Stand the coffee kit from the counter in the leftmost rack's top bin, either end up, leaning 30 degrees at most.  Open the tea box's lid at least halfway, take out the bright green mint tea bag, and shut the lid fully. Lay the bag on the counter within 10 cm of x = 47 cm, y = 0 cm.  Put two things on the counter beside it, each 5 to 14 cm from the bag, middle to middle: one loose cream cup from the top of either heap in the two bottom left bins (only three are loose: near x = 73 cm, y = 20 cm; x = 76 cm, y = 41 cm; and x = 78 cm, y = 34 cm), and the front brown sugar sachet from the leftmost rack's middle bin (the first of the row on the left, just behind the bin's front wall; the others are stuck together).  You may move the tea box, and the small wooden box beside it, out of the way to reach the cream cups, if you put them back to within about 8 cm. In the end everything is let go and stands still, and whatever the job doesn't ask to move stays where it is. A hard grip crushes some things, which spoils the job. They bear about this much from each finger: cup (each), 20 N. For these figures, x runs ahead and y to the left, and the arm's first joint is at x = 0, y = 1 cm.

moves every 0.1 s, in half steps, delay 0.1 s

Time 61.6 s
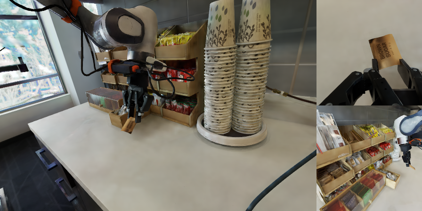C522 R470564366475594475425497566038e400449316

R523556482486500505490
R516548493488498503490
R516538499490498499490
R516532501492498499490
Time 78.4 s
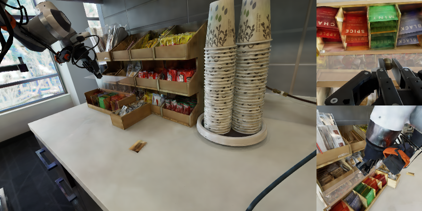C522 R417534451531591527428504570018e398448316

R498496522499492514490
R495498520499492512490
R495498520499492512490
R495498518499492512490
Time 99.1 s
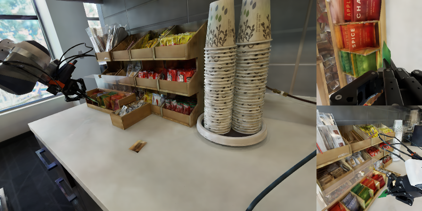C522 R406555427545575548447566446002e360441308

R504498476
R505500482
R505502484
R503504486
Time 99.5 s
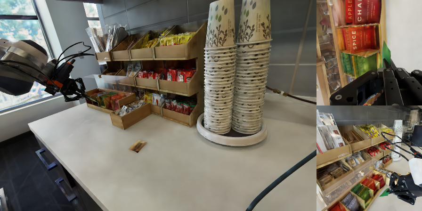C522 R406554426547574548448567447002e357441307

R503506488
R503506488
R503504492
R504502496
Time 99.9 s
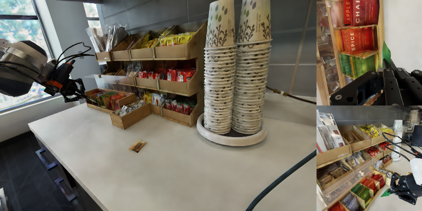C522 R406554425546575548447566447002e355441307

hold
hold
hold
hold
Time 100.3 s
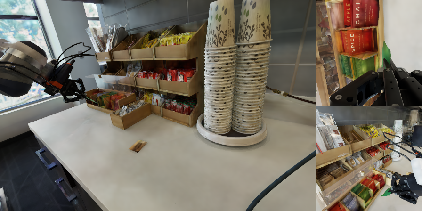C522 R407554424546575548448567447002e354441307

hold
R496502502
R496500502
hold
hold
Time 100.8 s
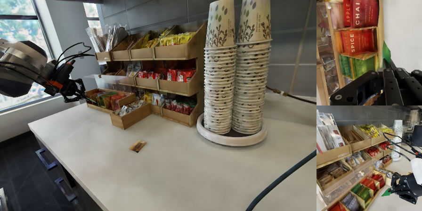C522 R406554424546575548448566447002e354441307

hold
R519502479500508498498
R537504455502516496498
R556506434502522496498
R567504421504526494498
R568500415506528494498
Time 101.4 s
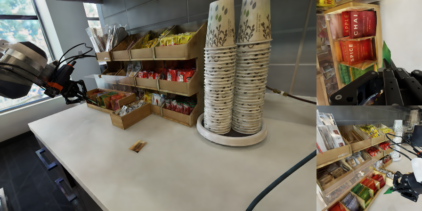C522 R412556418550575544445566450002e351442306

R566498415507528491498
R566496415507528491498
R566496413507528491498
R564494415507526491498
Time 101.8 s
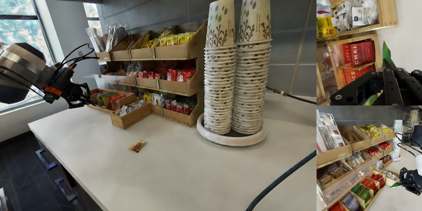C522 R422557407557573538440568458002e345444306

R566496415507526491498
R566498415505526492498
R566498415505526492498
R567506419505526490498
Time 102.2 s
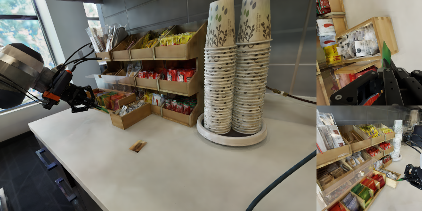C522 R432558395563571531437571467002e338447308

R567514423507524489498
R563520432505522490498
R566534439505522486498e368680675
R567542447503520482498
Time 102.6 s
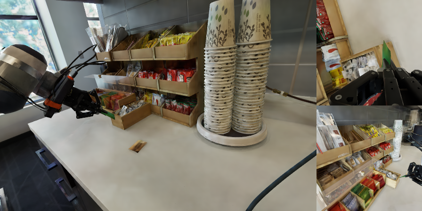C522 R440561386567570527434572476002e329457320

R563542456501520480498e395708660
R563540460499518478498
R552532468501514480498
R541524483503510482498
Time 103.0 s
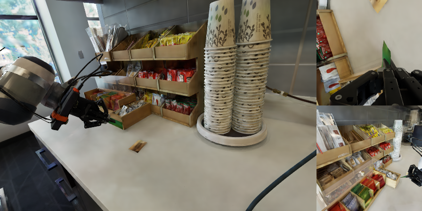C522 R448570381572566521437575481002e320477339

R531518490503508486498e477592540
R526514494503508490498e486564527
R516508499504506494498
R510506501504502496498
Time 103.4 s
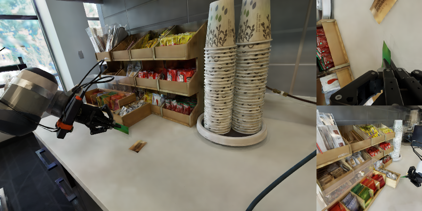C522 R452573378577562518441579483002e317490346

R506508504
R504512504e499522510
R504514504e499518508
R502512504
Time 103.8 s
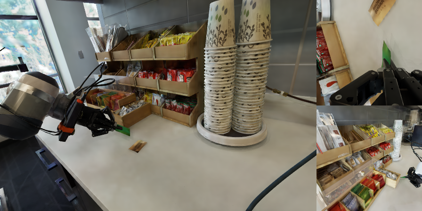C522 R453575378577561518441579484002e316493348

R500506504
R500500506
R500496506
R500496506
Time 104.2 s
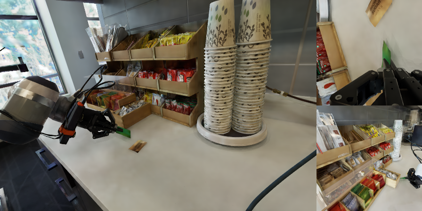C522 R453577378577561518441579484002e316494348

R500496506
R500496506
R500496506
R502496504
R502498504
R502498504
